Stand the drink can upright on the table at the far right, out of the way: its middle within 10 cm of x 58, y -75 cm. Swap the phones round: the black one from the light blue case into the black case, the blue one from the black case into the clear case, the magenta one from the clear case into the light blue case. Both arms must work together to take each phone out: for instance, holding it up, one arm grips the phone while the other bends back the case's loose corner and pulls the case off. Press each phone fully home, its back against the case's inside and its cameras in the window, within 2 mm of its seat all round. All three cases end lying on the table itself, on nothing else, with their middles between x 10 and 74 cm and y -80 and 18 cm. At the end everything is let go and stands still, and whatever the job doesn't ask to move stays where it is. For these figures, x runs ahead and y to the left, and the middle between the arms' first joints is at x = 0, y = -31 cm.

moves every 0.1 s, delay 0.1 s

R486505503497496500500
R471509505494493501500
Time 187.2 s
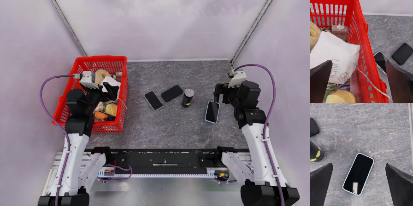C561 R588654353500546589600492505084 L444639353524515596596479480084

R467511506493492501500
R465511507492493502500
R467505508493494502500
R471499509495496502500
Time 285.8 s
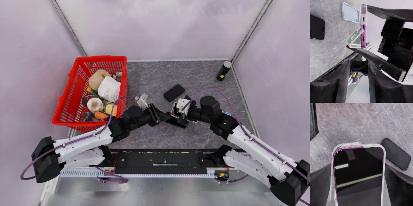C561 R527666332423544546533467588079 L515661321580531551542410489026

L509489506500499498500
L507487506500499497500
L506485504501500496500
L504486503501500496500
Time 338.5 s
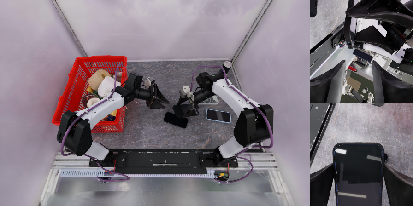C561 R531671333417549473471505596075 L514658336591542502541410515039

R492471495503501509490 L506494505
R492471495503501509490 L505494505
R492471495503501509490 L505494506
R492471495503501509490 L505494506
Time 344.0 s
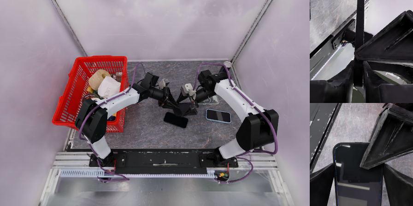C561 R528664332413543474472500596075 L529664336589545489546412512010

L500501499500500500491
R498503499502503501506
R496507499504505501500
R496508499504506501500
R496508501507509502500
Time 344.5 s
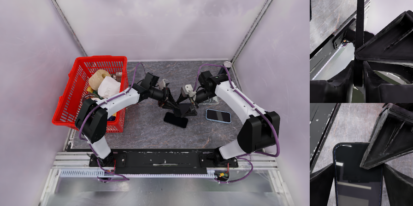C561 R528664331413542477473499596076 L529665335588546488547412511010

R495508504510510503500 L500497503
R495508506511510503500 L501496503
R495506509515511503490 L502493505
R494506512519511503490 L501492507499497498491
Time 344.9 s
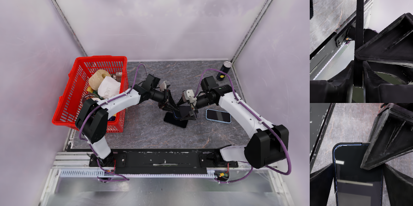C561 R528666329410541486481493598077 L529666333587547486548413510010

R495504513521511504490 L501492507499497498491
R496501514522511504490 L501492508499497498491
R497500514517508503490 L501492507498497498491
R497499514513505501490 L501493507
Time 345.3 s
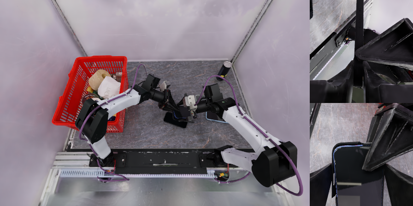C561 R527668329408539500491478597079 L529666333588546486548413511010

R498499513508503501490 L500494506
R498500510506502500490 L500496504
R498500510506502500490 L500497503
R498500509506502500490 L500497503
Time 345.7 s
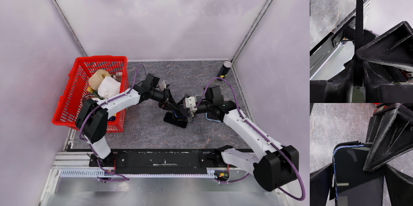C561 R527667330408538503492473596079 L529665334588545487547413514010

R498501509505502500490 L500497503
R499501508504502500490 L501498501
R500501506503502500490 L501498500
R501501504 L502499499
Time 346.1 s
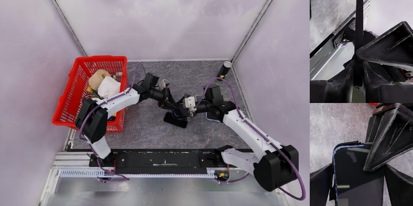C561 R526667331407537505493470595079 L529665335589545488546412512010

R501501503 L502499498
R501501502 L502499497
L502499497
L502499496
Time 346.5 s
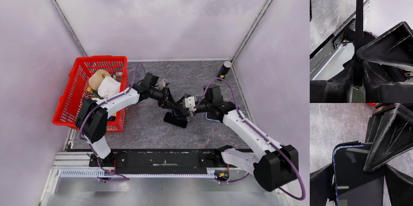C561 R526667332407537506494469595079 L529665335589545489546412512010

L502499496
L502500496
L502500496
L501500497
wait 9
L499499499500500500539
L498499499500500500539
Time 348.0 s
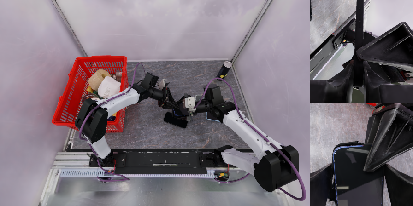C561 R526667332407537507494469595079 L529665336589545489546412513013

L488499500502499500532
R497494496500496503490 L476507499506499501500
R496492496500496503490 L466504498508498501500
R496493496500496503490 L457499498509496501500
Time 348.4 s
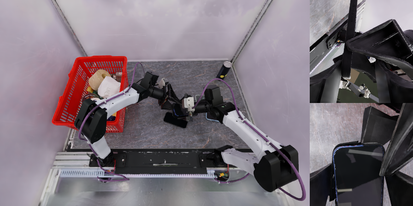C561 R527669333409540510497469595079 L529662336590543491544412519049

R496493496500496503490 L454498501510495500500
R498494497499497502490 L454498501510494501500
R499495498499506500490 L465505491514492501477
R499492499500515500490 L476515480517491502477
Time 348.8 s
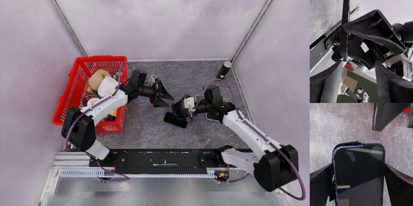C561 R527669332408539508495470595079 L518653338592539502538409517045

R500490502502523499490 L486524474519489504484
R503491505503530498490 L491524479521486505500
R505493512503534497490 L494523483523484505500
R507496517502537497490 L492524488524482505500
